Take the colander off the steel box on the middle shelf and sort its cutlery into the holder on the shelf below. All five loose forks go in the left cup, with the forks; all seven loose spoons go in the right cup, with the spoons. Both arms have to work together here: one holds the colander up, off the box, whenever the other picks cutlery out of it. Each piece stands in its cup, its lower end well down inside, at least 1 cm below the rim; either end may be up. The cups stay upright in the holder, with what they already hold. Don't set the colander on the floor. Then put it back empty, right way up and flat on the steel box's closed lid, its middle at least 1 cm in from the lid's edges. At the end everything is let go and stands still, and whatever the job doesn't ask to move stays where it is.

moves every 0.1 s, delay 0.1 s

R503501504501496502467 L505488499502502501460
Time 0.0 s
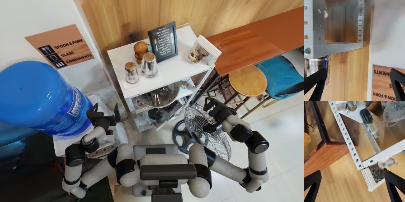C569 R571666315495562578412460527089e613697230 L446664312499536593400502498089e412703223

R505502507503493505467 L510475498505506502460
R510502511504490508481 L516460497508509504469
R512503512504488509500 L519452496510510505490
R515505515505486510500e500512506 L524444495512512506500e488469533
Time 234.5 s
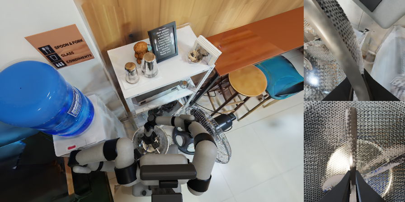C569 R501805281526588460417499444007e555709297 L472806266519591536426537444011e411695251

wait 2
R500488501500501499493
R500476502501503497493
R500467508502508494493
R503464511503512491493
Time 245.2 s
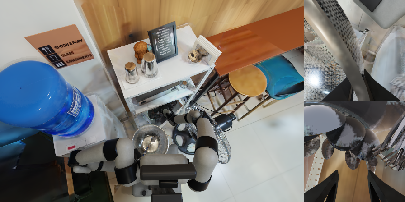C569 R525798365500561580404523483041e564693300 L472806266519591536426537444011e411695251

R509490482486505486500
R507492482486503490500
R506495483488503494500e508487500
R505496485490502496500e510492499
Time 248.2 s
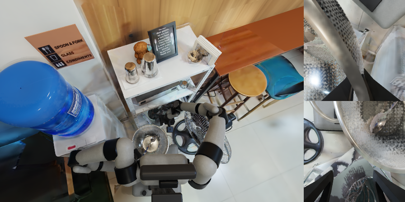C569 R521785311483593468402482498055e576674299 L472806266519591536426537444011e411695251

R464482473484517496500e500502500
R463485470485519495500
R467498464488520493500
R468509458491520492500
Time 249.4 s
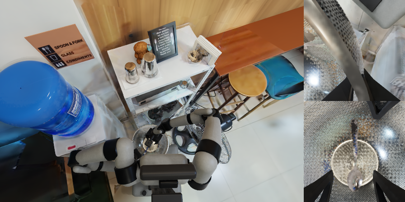C569 R497789282475587458415501553055e573682300 L472806266519591536426537444011e411695251

hold
hold
hold
hold
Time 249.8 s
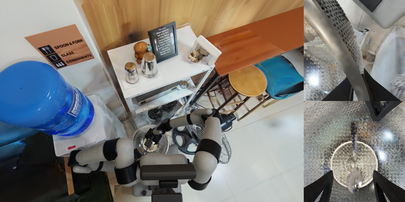C569 R497789282475587458415501553055e573683300 L472806266519591536426537444011e411695251

hold
hold
hold
R499512498496500503463
R497525497491500506463
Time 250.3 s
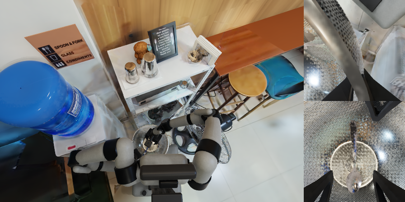C569 R496789282474587458415500553048e573685299 L472806266519591536426537444011e411695251

R499536496490500506477
R495537494491499506500
R492528493494498504500
R494522495497499502500
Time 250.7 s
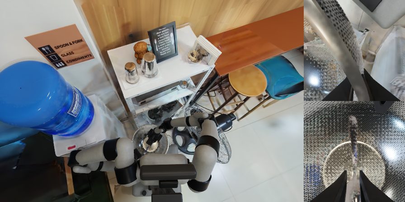C569 R497803282468579448416501554017e572697297 L472806266519591536426537444011e411695251

R495509497
R496502499
R497499500
R497499500
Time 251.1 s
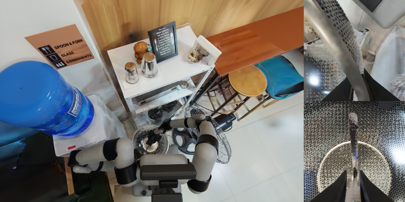C569 R496807281467578447415501553017e570701296 L472806266519591536426537444011e411695251

R497499500
R497499500
R498499500
hold
hold
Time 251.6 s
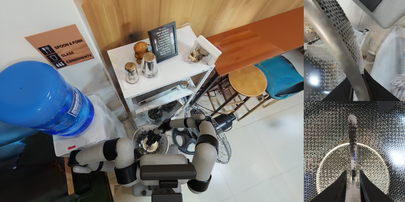C569 R495807280467578446415501553017e569702296 L472806266519591536426537444011e411695251

hold
R498503498
R496506496
R496508496
R497508497
R500508499
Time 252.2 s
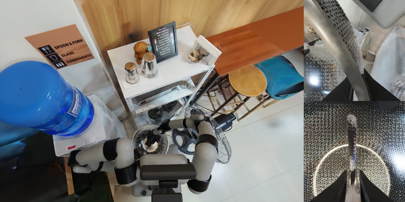C569 R495809280468578446415501552017e568703296 L472806266519591536426537444011e411695251

R499506499
R497503500
R497502500
R498501500500500501482
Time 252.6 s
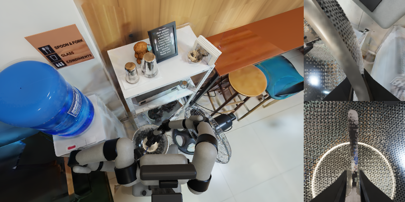C569 R495811279468578446415501552017e568705295 L472806266519591536426537444011e411695251

R499501500500500501482
R498500500500501501494
R498500500500501500493
R498500500500501500493
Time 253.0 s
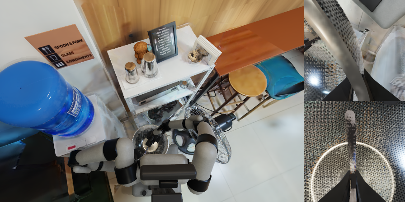C569 R495811279468578446414501552007e567705295 L472806266519591536426537444011e411695251

R498495499
R498491500
R499485500
R502483501
R505490504
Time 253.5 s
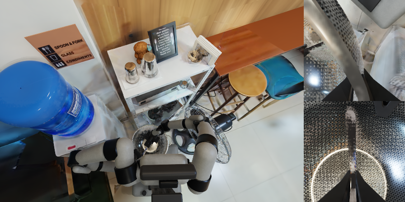C569 R492807278466577446415499552007e568704296 L471806265519592535426537444011e411694251

R507498502
R506501499
R505501499
R504501499
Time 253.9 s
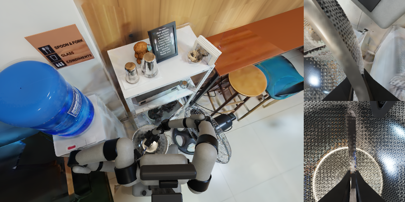C569 R492805279466577446415499552007e569702296 L471806265519592535426537444011e411694251

R503500500
hold
hold
hold
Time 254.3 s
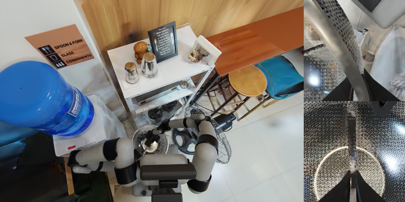C569 R493805279466577446415500553007e569701297 L471806265519592535426537444011e411694251

hold
R501488502
R502476504502500500493
R506466514508501498493
R510463521512502497494
R515460532518503496494
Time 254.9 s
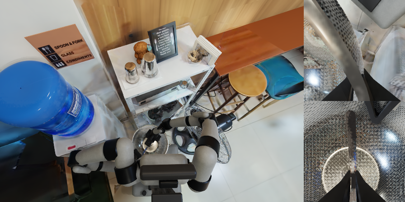C569 R494795281467581451415498553007e573691298 L471806265519592535426537444011e411694251

R519459539523504494494
R522462542526504494494
R523465544527504494494e514457489
R526471544526505494494e513465488
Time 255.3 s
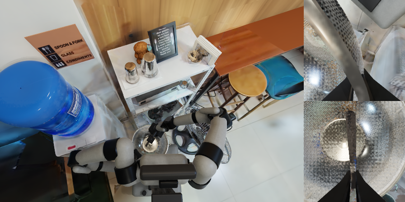C569 R501780295472594480418487556007e578671297 L471806265519592535426537444011e411694251

R527473542526505494494
R529478541526505493494
R527479541526505494494
R529485541526506494494
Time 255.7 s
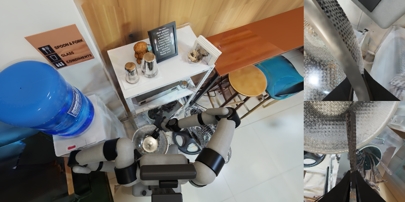C569 R513770312481596518421474555007e582660293 L471806265519592535426537444011e411694251

R531488539525506494494e507504496
R530494537525506494494e506514500
R531500534524507494494
R530510530522506493494
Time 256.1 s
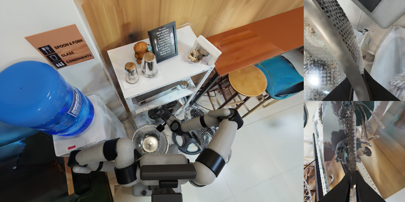C569 R529766332495581558424459551007e582663293 L471806265519592535426537444011e411694251

R524511533523505493494
R518517531523504492494
R516524528523504491494
R508532533520500489494e477561507
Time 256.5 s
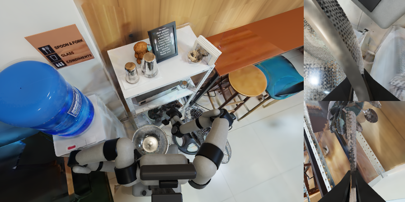C569 R540769345509559580423453544007e579675296 L471806265519592535426537444011e411694251

R503538538518497487494e471561503
R495533540506491485494
R483524540496485484494
R478509536493483486494
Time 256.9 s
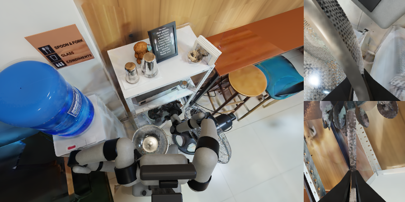C569 R543784359513544589412464530007e569692298 L471806265519592535426537444011e411694251

R483498532494485486494e493487505
R487502516494488487494e499492502
R493505508496492488494
R498506502498494489494
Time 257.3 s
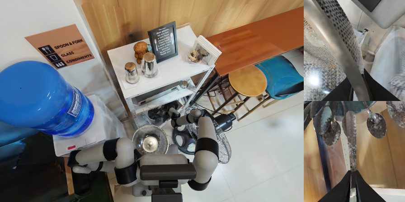C569 R538787369506551586402486515007e565689300 L471806265519592535426537444011e411694251

R494503500501494491494
R490501500501496496494e501504499
R493500501e505504498
hold
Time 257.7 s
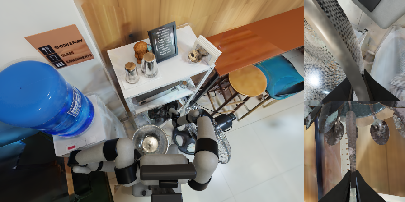C569 R536787370504549587401494508007e563689301 L471806265519592535426537444011e411694251

R501505497
R498504497
R498504497
R498502499
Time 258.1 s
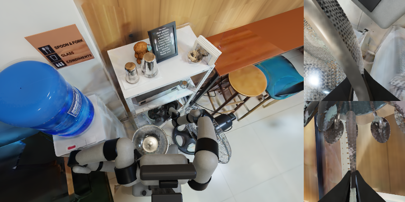C569 R536787370505549587401494509007e564689300 L471806265519592535426537444011e411694251

R498501499
hold
hold
R499507501
R499514501
